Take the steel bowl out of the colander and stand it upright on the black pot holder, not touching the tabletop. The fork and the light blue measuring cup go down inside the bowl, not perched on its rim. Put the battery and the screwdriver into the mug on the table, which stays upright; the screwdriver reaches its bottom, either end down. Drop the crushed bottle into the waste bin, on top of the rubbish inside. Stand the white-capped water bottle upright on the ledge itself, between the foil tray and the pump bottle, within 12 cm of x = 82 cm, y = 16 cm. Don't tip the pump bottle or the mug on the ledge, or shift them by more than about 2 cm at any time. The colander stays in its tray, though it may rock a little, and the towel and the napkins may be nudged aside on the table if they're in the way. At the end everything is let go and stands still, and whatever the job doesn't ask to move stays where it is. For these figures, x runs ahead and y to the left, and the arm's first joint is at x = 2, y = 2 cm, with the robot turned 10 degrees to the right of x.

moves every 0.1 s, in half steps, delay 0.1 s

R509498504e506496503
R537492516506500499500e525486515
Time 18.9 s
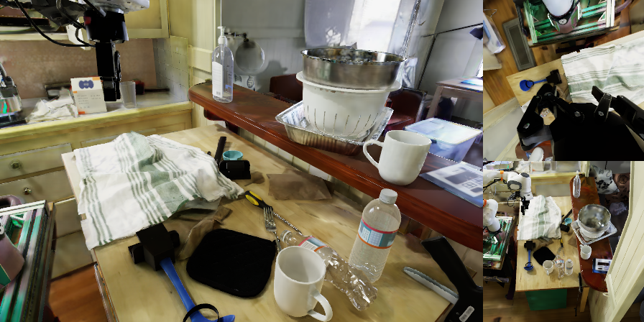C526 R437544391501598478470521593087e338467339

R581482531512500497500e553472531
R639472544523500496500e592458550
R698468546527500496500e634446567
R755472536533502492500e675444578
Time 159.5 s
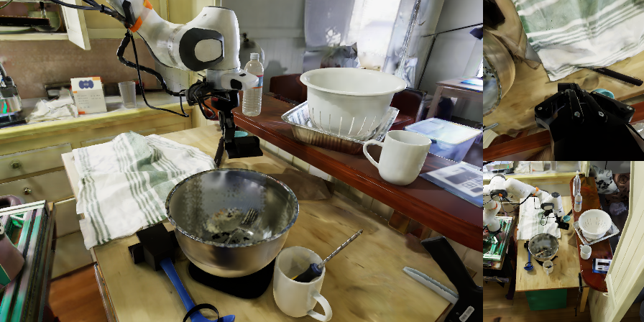C526 R496584432507600504476498597010e407466364

R478428406494472501490
R478434404494472501490
R481440400494472501490
R482446397494472501490
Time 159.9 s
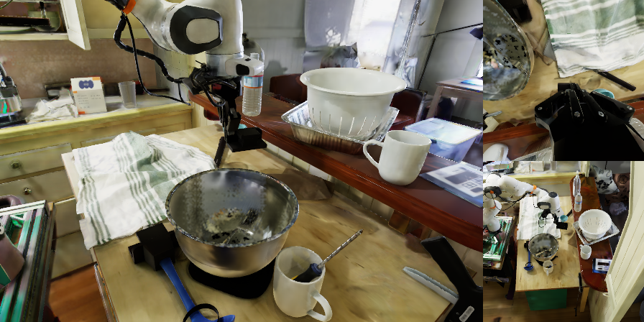C526 R497574422507600504463499593010e399462361

R483452396494472501490
R484456393495472503490
R484464393495472503490
R486470392497474502490
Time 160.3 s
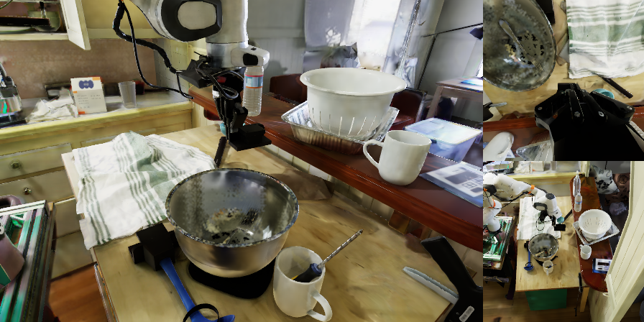C526 R499568408506600503451500587010e393460359

R486478392497474502490
R484482393497474502490
R483488396497474502490
R483490396497474502490
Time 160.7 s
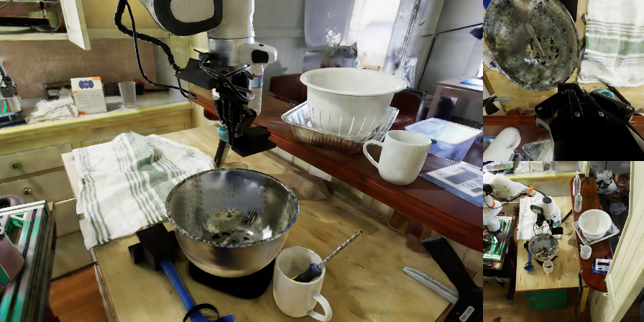C526 R501565394506600503440501580010e390459357

R484492398497474502490
R484494398497474502490
R485494400498474504490
R485494400498474504490
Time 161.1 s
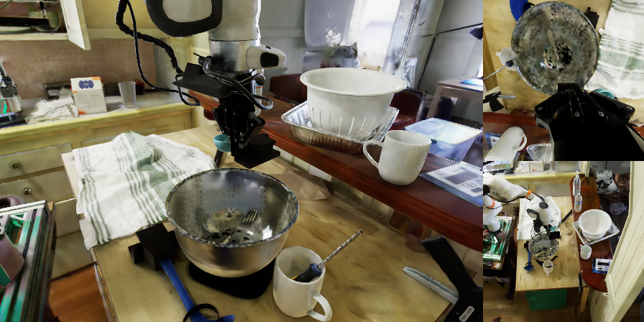C526 R503565379506600503430502572010e388459355

R486492401499472503490
R487492403499472503490
R487498406499472503490
R488504408499472503490
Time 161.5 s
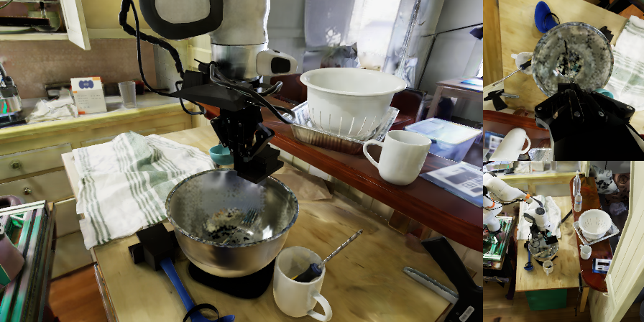C526 R505565365505600502421503562010e389459353

R487524418499474503490
R487544426500476504490
R490568448499484503490
R496586465501490502490
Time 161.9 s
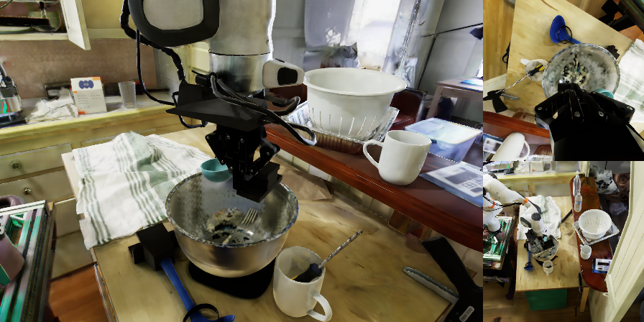C526 R504568352503600502414502552010e390459351

R499596482
R497600490
R497598495
R495590496
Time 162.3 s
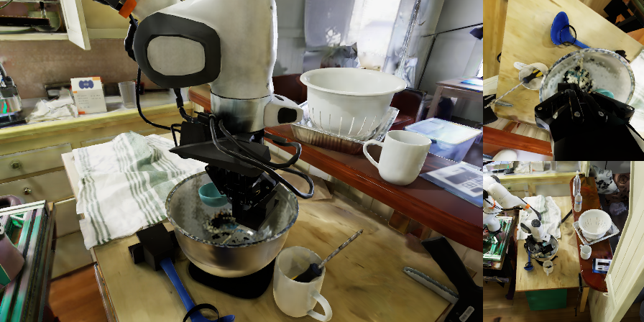C526 R504581349502600503413500549010e397461350

R495570496
R496558493
R497546495
R496540493
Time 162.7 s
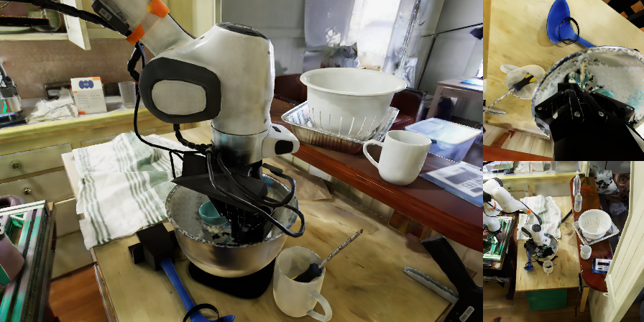C526 R504592350502600504413500550010e403463349

R494536494
R494532494
R494522494
R494520494
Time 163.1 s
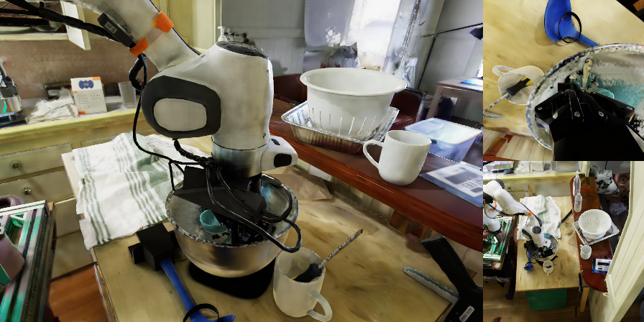C526 R504598350502600504413500550010e406464348

R493518492
R493520492
R493522492
R493518492
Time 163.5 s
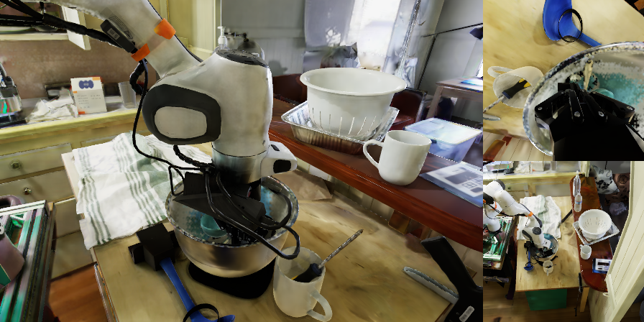C526 R504600350502600504413500550010e408465348

R493512492
R493506492
R493502492
R493500492
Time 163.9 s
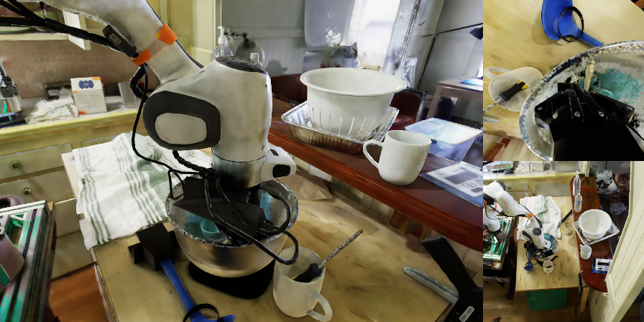C526 R504602350502600504413500550010e409465348

R494500494
R495498496
R496496498
R497494499
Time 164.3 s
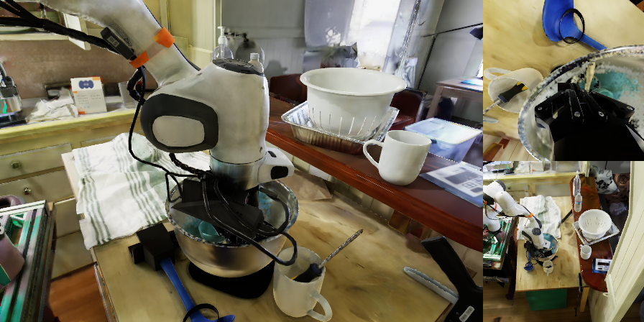C526 R504603349503600503413501549010e409465348

R498494501
R498494501
R498494501
R498496501
hold
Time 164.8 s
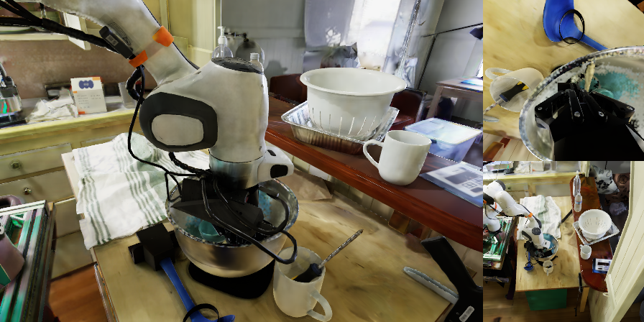C526 R504602349503600503413501549010e408465348

hold
hold
hold
R498500501500502500514
R498500501500502500514
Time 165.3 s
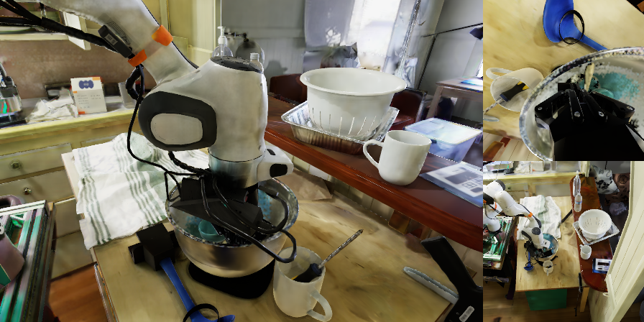C526 R504602349503600503413502549010e408465348

R498500501500502500513
R498500501500502500506
R498482501
R500462500
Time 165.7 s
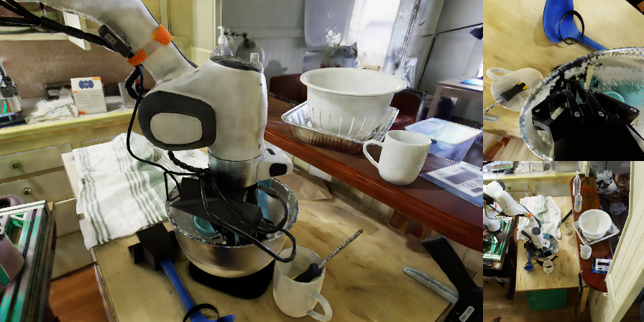C526 R504601349504600503413502549024e407465348

R498424501
R497394502
R498368504
R503356505
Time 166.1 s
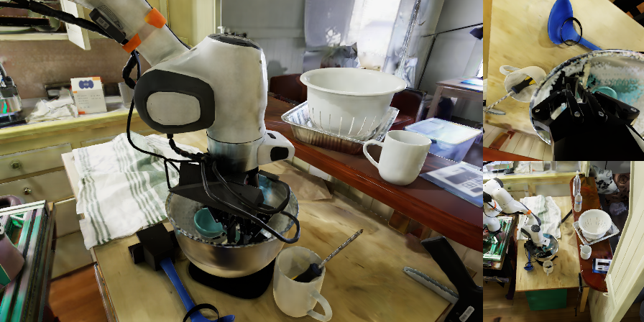C526 R504592348505600502413503548024e402462349

R511354510502502503524
R519360517502502503524
R531366521505502504540
R539374528505502504538
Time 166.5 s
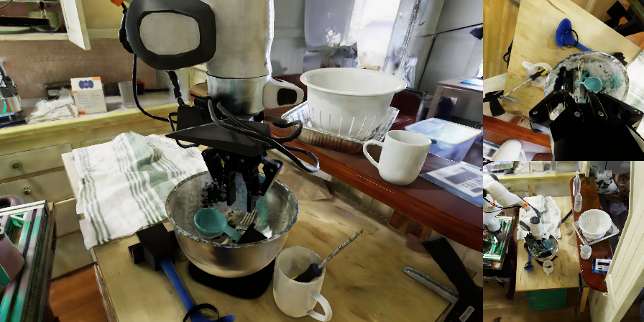C526 R505571348505600501412504548040e391459350

R539396528505504504540
R536416530505504504534
R526452524506504506526
R517478520504504507518
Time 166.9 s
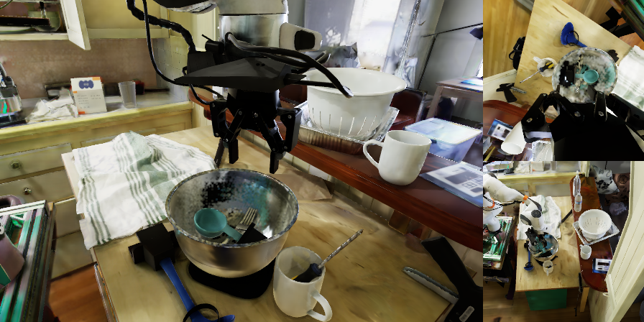C526 R509555350506600500412505548074e389459351

R512496516504504507509
R512504516504504507500
R512504516505502504500
R512504516505502504500
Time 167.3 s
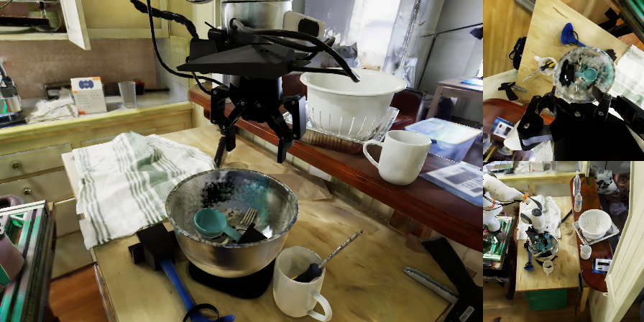C526 R510552350505600501412504548087e389459351

R513504514505502504500
R512504512505502504500
R508504507
R505502504
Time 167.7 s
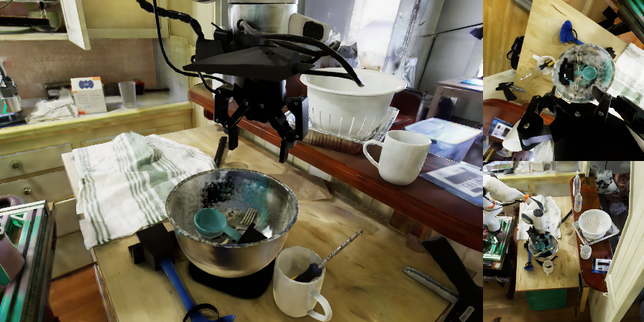C526 R511553352503600502413502549087e391459351

hold
hold
R496496498
R496498498
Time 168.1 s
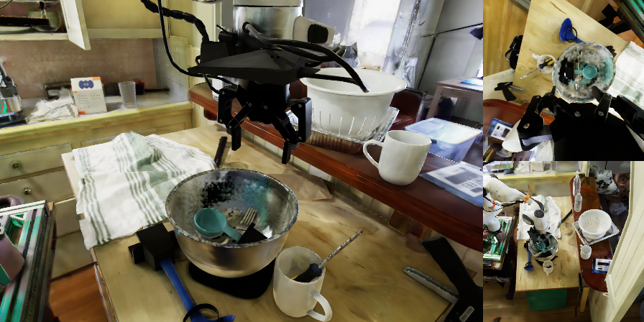C526 R512553352503600503413501549087e392460351

R495498499
R495498499
R495498499
R495498499
R495498499
R495498499
R495498499
R496500498
R496502498
R497504499
R497504499
hold
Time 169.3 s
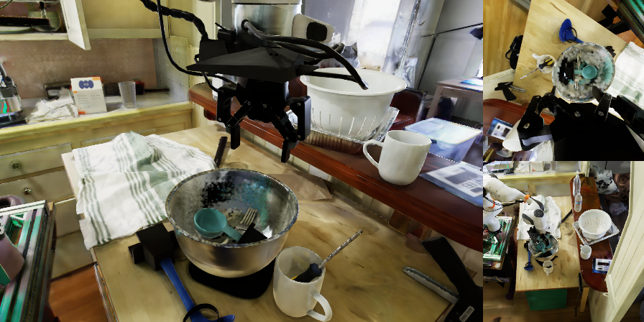C526 R511553352503600503413501549087e392459351

hold
hold
hold
hold
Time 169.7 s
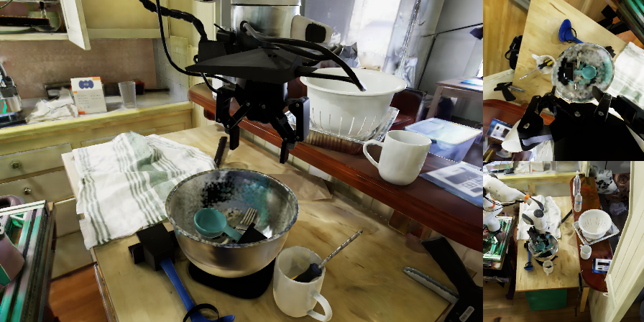C526 R511553352502600503413501549087e392459351

hold
hold
hold
hold
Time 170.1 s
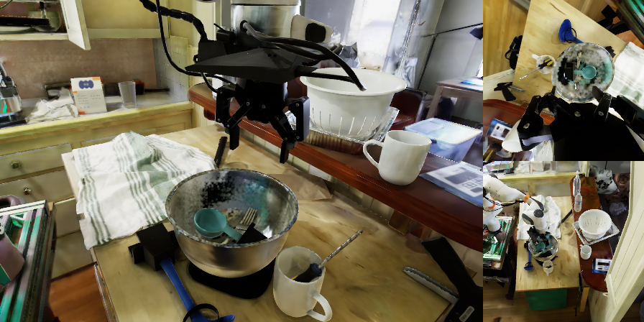C526 R511553352502600503413501549087e392459351

hold
hold
hold
hold
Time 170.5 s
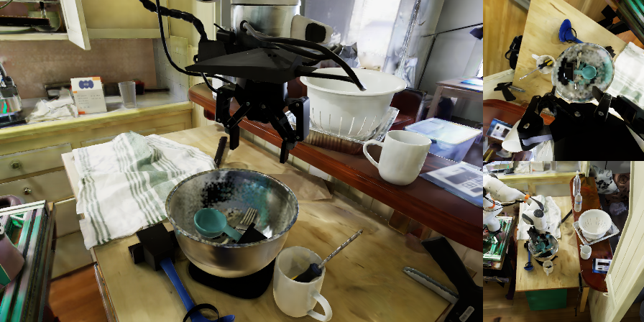C526 R511553352502600503413501549087e392459351

done
